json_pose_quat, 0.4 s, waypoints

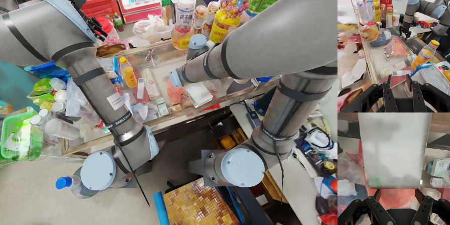R 507 -130 1, -1 0 -100, -44 90 0, 88. L 689 359 190, -20 -71 -67, -98 13 15, 42. Camera 8 11 737, 37 -1 -93, -2 -100 1
{"right": {"position": [0.507, -0.130, 0.001], "rotation": [0.003, 0.228, -0.974, 0.001], "gripper": 0.088}, "left": {"position": [0.689, 0.359, 0.190], "rotation": [0.346, 0.623, -0.669, 0.210], "gripper": 0.042}}

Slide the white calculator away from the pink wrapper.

{"right": {"position": [0.496, -0.129, 0.002], "rotation": [0.000, 0.254, -0.967, 0.000]}, "left": {"position": [0.689, 0.359, 0.189], "rotation": [0.345, 0.624, -0.668, 0.213]}}
